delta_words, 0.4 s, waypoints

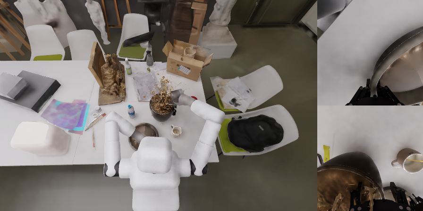R 131 1145 597, -5 100 4, 28 5 -96, 66. L -17 1315 338, 4 96 27, -78 -14 60, 12. Camera 1343, 1 87 49, 100 -1 0

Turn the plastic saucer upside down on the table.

R right 0 tipaway 0 close 1 L up 28 away 1 tipnear 3 tipright 4 close 12
